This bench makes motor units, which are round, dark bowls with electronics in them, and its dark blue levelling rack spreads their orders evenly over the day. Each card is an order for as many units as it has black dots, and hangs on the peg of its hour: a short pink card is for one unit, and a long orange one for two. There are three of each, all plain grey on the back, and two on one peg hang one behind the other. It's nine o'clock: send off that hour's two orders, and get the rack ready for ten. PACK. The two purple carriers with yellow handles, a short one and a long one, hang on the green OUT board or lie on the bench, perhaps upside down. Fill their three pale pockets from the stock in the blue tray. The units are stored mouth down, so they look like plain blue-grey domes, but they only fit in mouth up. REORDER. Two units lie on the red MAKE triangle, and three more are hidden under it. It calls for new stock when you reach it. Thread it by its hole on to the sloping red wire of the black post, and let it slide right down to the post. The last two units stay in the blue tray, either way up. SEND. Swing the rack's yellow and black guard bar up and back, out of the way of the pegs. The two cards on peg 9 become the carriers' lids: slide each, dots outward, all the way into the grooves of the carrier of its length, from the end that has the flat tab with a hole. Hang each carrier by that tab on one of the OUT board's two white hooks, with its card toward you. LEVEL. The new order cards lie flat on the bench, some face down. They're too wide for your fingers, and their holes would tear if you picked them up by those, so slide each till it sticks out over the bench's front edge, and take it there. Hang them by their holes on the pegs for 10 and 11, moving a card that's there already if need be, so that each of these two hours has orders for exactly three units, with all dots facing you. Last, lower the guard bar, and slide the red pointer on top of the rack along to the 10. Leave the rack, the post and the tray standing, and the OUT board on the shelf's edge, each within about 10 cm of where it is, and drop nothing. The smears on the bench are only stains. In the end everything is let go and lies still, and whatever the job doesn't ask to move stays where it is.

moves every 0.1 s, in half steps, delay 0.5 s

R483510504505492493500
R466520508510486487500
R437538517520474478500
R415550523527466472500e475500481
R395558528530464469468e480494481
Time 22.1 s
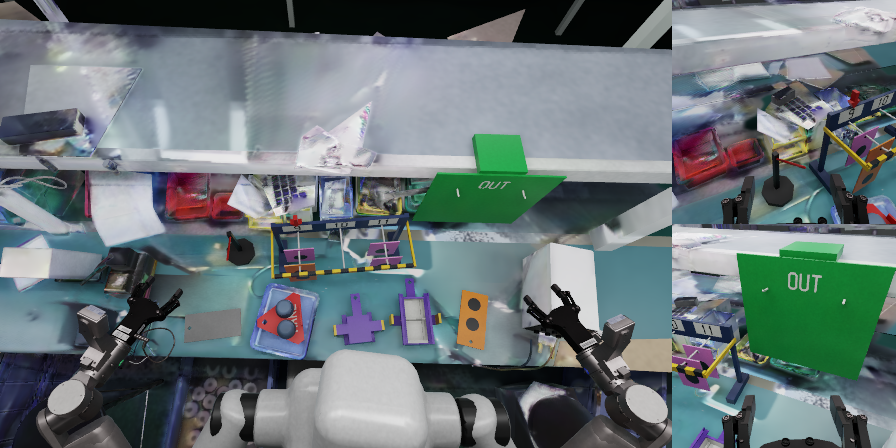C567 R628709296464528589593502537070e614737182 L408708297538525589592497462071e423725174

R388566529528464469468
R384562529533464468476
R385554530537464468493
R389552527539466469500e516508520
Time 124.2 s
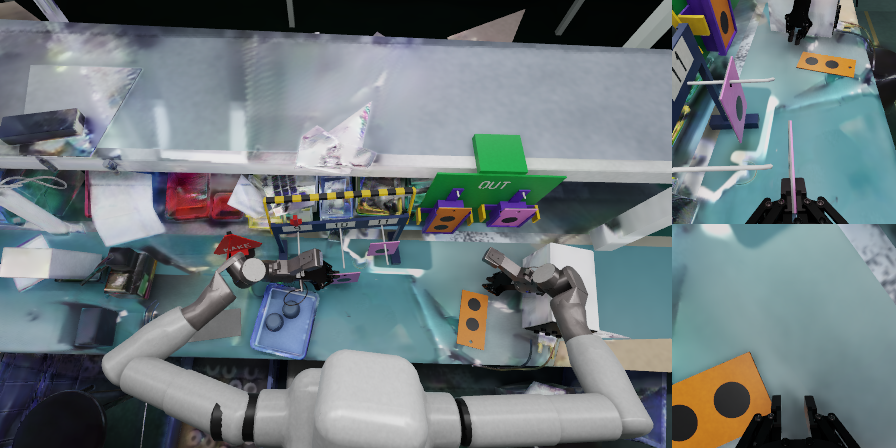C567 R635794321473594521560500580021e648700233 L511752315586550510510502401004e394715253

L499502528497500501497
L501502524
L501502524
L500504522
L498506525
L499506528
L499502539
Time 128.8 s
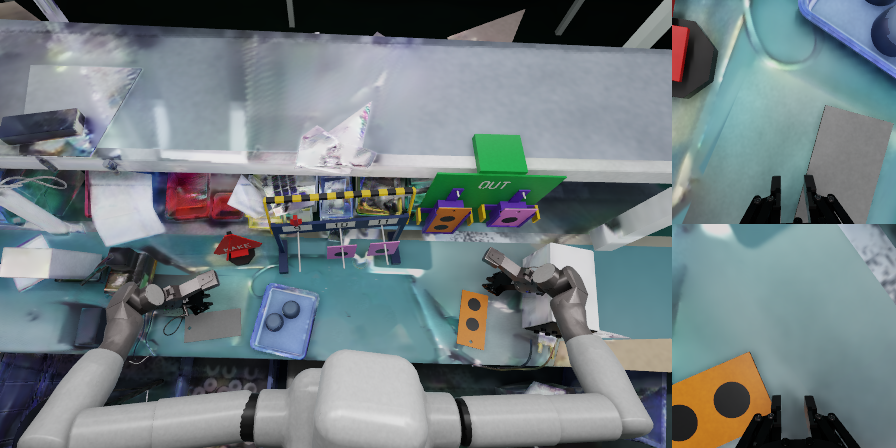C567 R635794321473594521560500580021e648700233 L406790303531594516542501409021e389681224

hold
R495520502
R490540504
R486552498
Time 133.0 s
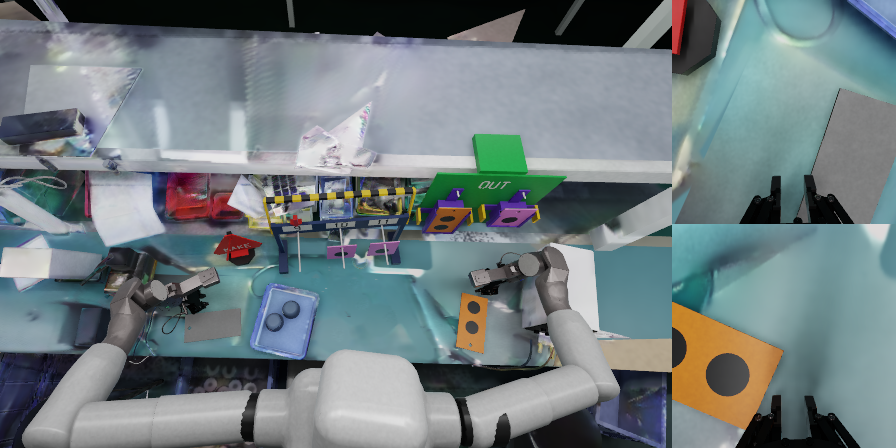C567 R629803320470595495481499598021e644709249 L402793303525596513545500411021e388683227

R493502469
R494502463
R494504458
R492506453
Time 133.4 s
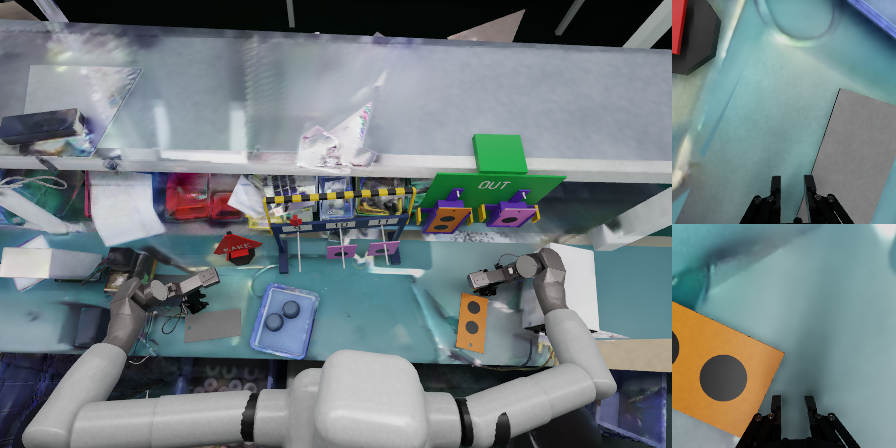C567 R629806319469595495480499598021e643710249 L402793303525596513545500411021e388683227

R490508450
R493508449
R493508449
R493508454
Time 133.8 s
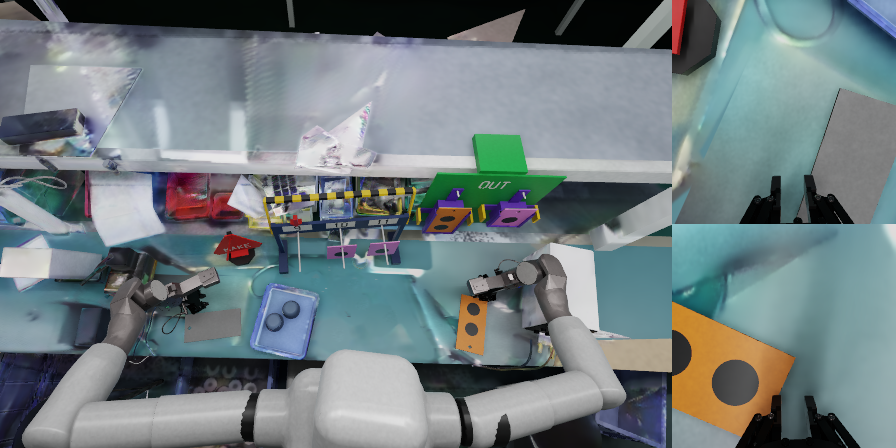C567 R627805315469595496481497598021e645708244 L402793303525596513545500411021e388683227

R494508458
R497508471
R500508480
R502508486
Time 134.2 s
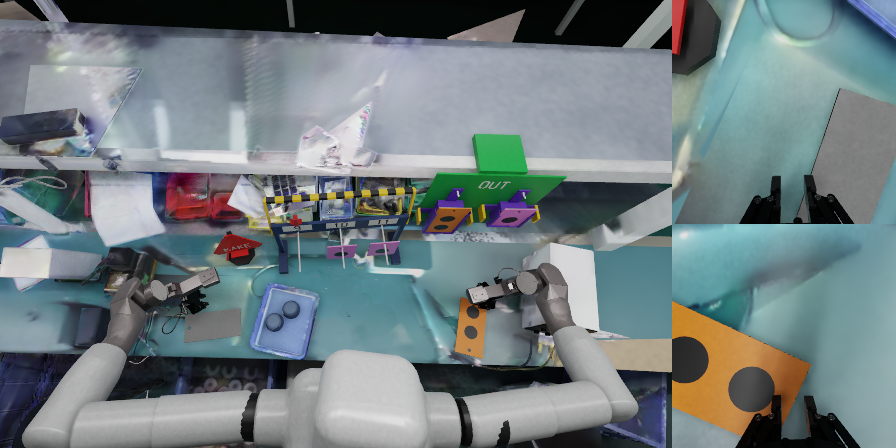C567 R626805308469595497481497598021e647705239 L402793303525596513545500411021e388683227

R501508487
R501508487
R501508487
R501508487
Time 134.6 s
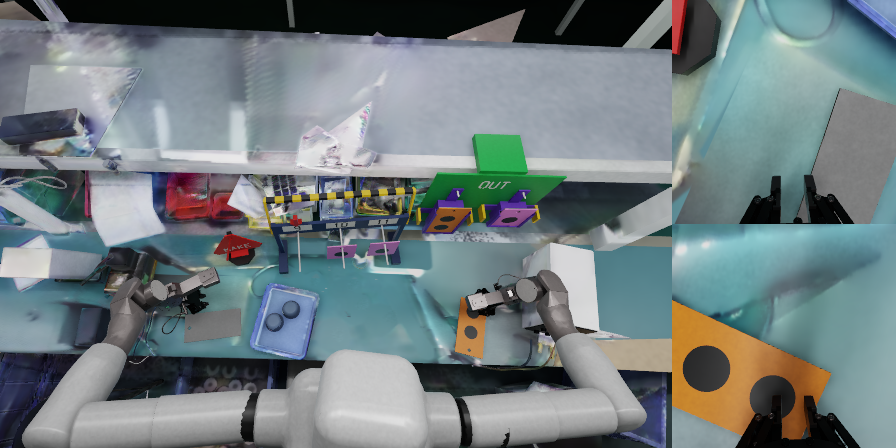C567 R625805303469595497481497598021e647703235 L402793303525596513545500411021e388683227

R501508487
R502492496
R502476505498502499500
R505478528502518490500
R512486540501532481500
R512494540500536478500
R511498541499538476500
R508498538499534478500
R504498536499530482500
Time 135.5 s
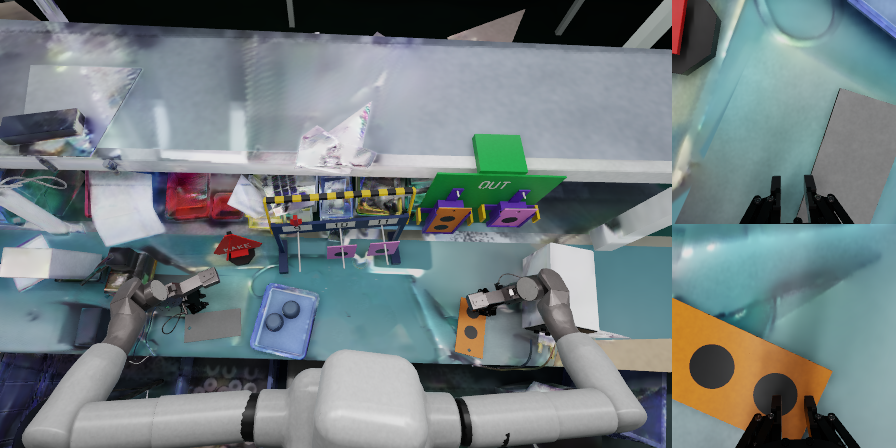C567 R626803304471596496484499599021e647702236 L402793303525596513545500411021e388683227

R503508525500518489500
R499518513500508496500
R501522503
R499524497
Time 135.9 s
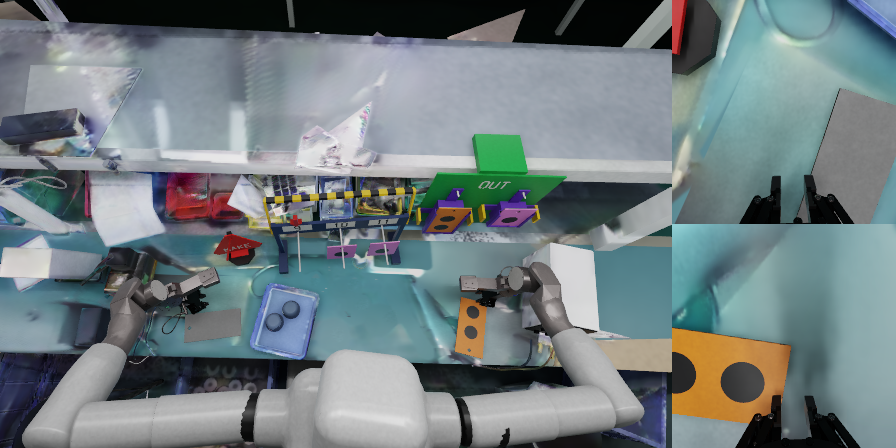C567 R629802312488599501512500599021e647703238 L402793303525596513545500411021e388683227

R498516488
R497508481
R494502478
R495502476
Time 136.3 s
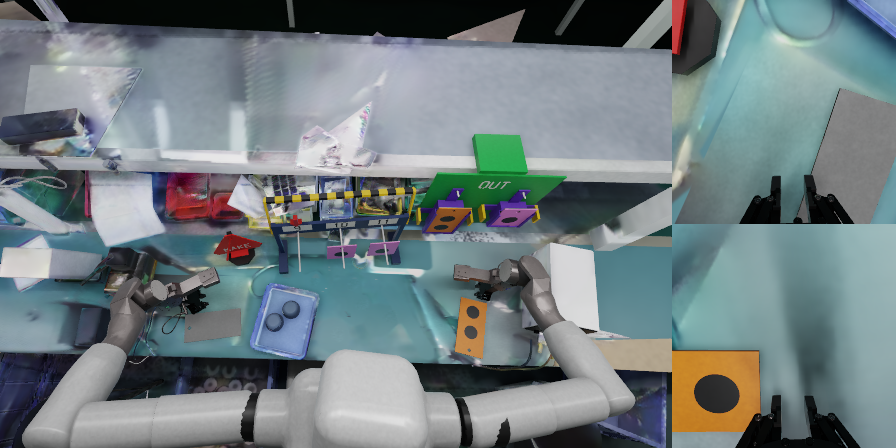C567 R630804316495600502523499597021e646705241 L402793303525596513545500411021e388683227

R493502471
R494502467
R493502465
R493502465
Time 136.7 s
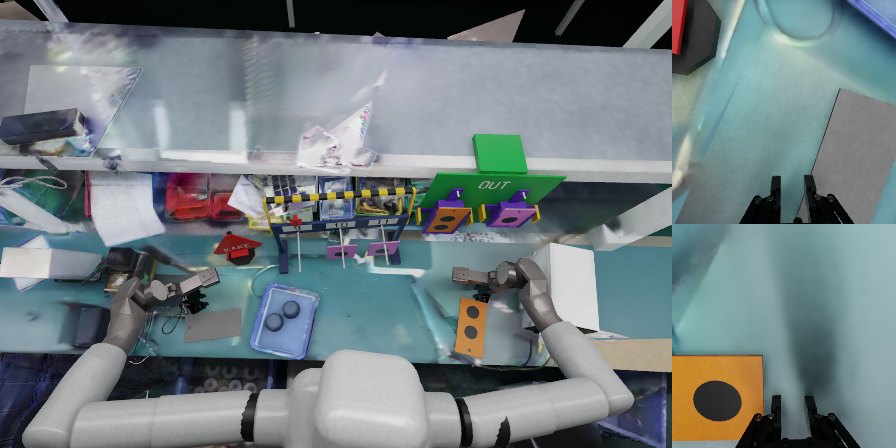C567 R630806315495600502524499597021e646706241 L402793303525596513545500411021e388683227

R491502466
R492502466
R492502466
R494502467
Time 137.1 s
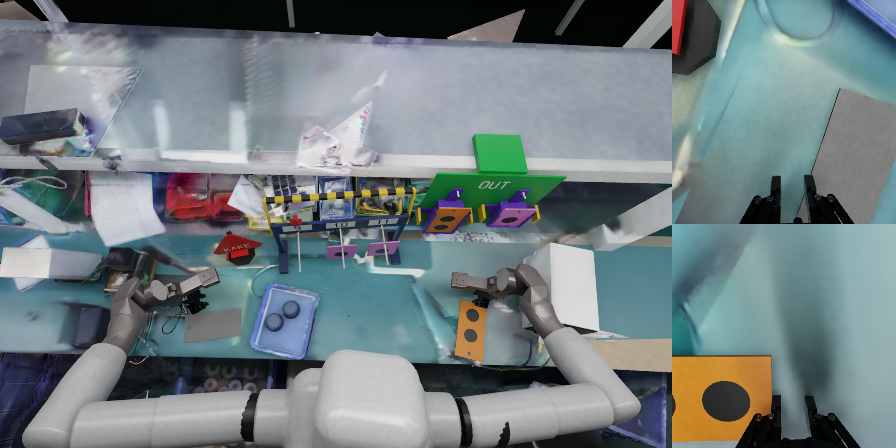C567 R629806310495600502524499597021e647704238 L402793303525596513545500411021e388683227

R496502479
R498502490
R498502495
R498502495
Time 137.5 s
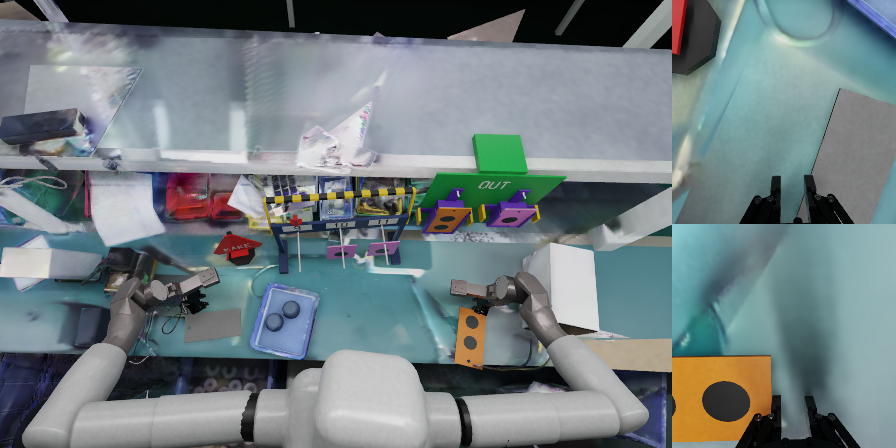C567 R627806304495600502523499597021e648701234 L402793303525596513545500411021e388683227

R500502496
R500502496
hold
hold
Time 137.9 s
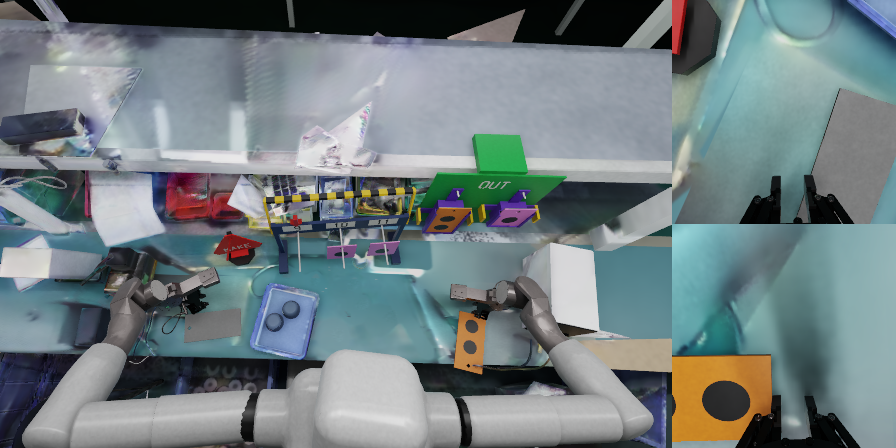C567 R627806301495600502524499597021e648700232 L402793303525596513545500411021e388683227

hold
R498474504
R497448507503500499500
R484450523527494487500
R471468529545490476500
R455482514547488476500
R453490508544488477500
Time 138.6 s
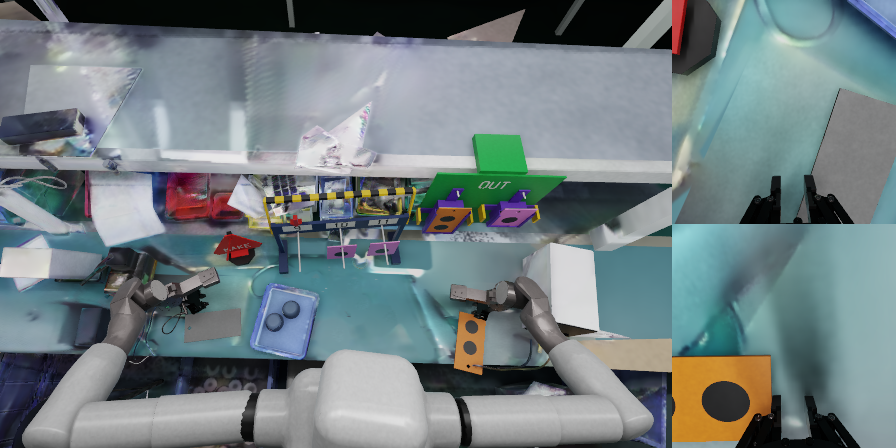C567 R626806301495600501524500597021e648700231 L402793303525596513545500411021e388683227

R456494506541490480500
R456494506540490482500
R463496506537492483500
R460500503534492486500
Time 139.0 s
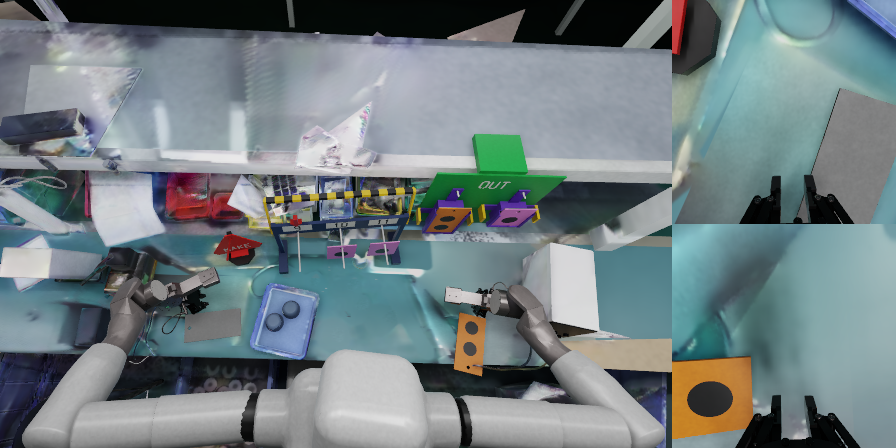C567 R623798306506597523519476595021e648696226 L402793303525596513545500411021e388683227

R464500504532494490500
R464500502530494491500
R468502504527494492500
R470502505526496494500
